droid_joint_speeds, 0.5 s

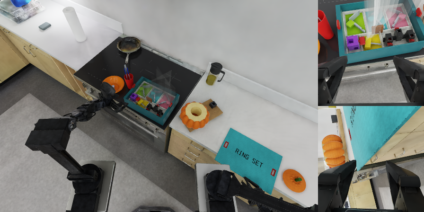R joints -115 67 19 -130 -71 95, 58 -523 10, 90 22 -38, -37 -8 -93, 49. L joints 2 6 40 -92 34 123, 427 208 250, 61 -51 -60, -64 -77 0, 78. Camera -99 -23 1082, 51 2 -86, 5 -100 1

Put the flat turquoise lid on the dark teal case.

[0.07, 0.04, 0.02, 0.07, 0.03, -0.05, 0.61, 0.00, 0.00, 0.00, 0.00, 0.00, 0.00, 0.00]
